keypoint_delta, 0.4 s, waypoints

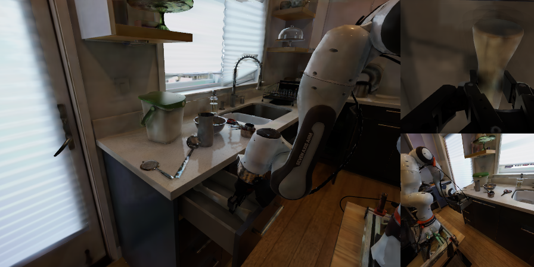R 140 534 588, -19 97 17, -68 0 -73, 34. Camera 417, 0 36 93, 100 -1 0

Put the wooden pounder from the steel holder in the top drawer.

R501510501473498480519499530
